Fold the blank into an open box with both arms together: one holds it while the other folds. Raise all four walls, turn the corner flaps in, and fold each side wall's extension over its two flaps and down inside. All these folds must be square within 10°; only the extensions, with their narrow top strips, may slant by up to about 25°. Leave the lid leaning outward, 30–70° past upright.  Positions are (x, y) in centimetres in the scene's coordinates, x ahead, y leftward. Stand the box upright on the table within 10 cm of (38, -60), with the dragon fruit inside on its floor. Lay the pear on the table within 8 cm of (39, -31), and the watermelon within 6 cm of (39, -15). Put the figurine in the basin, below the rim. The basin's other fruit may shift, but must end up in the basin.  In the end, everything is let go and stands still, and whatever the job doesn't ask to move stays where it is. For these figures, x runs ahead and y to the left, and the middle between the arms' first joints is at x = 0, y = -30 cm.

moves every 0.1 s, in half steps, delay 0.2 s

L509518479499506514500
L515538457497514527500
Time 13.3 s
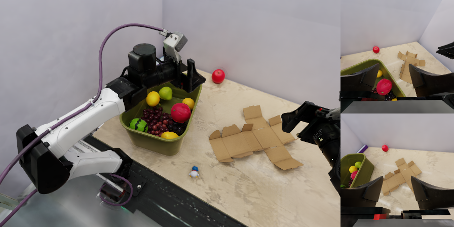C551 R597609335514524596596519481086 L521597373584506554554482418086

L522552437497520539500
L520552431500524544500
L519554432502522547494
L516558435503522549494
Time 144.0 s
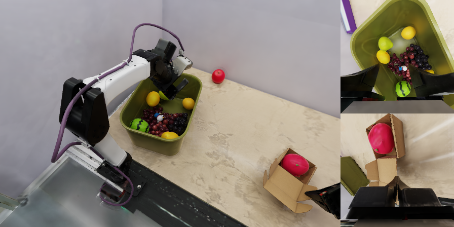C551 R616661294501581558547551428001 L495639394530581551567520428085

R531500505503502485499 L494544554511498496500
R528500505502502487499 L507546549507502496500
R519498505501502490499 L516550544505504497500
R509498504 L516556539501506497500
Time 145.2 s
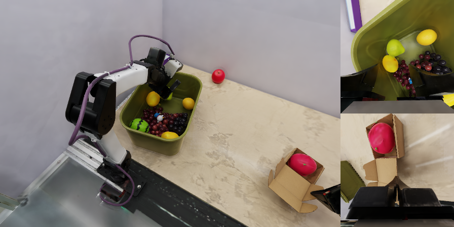C551 R622661295509581558550547427001 L489651407529576558572523434085

R492498502 L511534512
R493498500 L510530510
R493498500 L512530509
R493498500 L511532507
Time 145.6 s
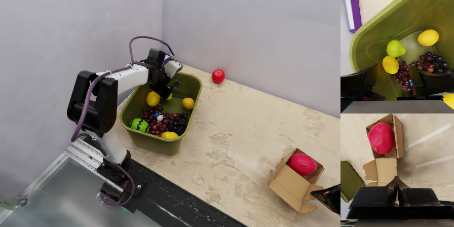C551 R622661295509581558550547427001 L489652408529576559572523434085

R493498500 L511532507
R496498500 L510528506
R496498500 L506518503
R496498500 L505502504
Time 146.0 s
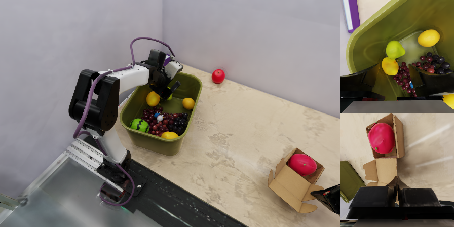C551 R621661295509581558550547427001 L490655408530576557571522433085

R496498500 L504496502
R497498502
hold
hold
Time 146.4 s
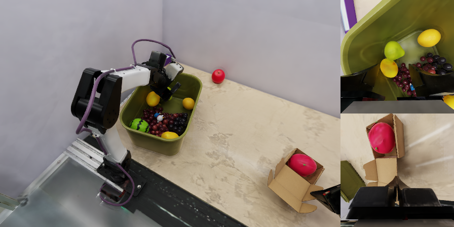C551 R621661294508581558549547427001 L491656409531576557570522432085

hold
R502494503496500509499 L506522515500498500500
R505490504489500518499 L511542528
R506486503487500521499 L516556537
R508482507481500527499 L516554537
R510480506478502531499 L515538535
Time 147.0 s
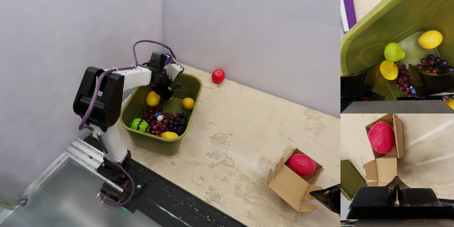C551 R621660295504583556547548426001 L492660411531577556570522432085

R509482504483502523499 L513514527506498499500
R509488504485502522499 L513506527508498498500
R507490500486502520499 L513504527508498498500
R511492503484502521499 L510508526506496499500
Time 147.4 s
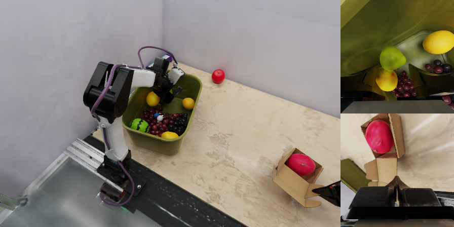C551 R621659296493588548541546421001 L493668414530578555570521432085

R512494505487502517499 L510508522
R514496504484500521499 L507500517
R516498504481500527499 L507490517
R520498507476500534499 L506486515
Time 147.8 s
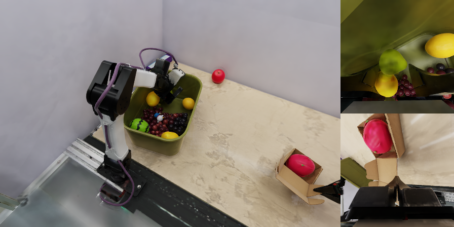C551 R622658296484589542536545418001 L494670416530577556570521432085

R519502505472500536499 L505488513
R512504500480500525499 L505488513504498500491
R507508496486498512499 L505488513504498500491
R503510494493498504499 L505488513504498500482
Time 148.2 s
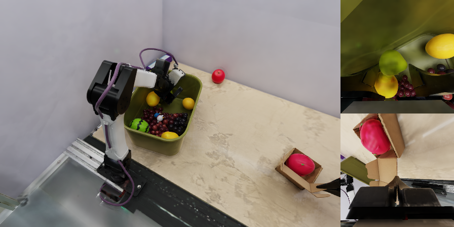C551 R624657298469589533527541413001 L494670416530577556570522432084

R506510494494496501499 L505492509502498499482
R506510494494496501499 L504496502500498500482
R506510494494496501499 L503500501500498500482
R506510494496496500499 L502500499499498498491
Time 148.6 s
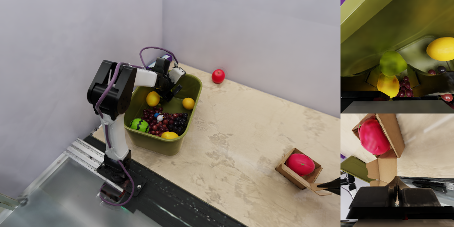C551 R625656298467589532526541412001 L494669418530576558571523433072

R504510495 L501502497499500498491
R504510495 L499502498499500498491
R504510495
R502510496
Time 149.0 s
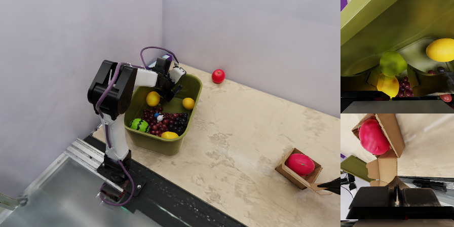C551 R625656298465589531526541412001 L494669418530576558571523433072

R502508496
R502508496
R502508496
R502508496
R502508496
R502508496
R502508496
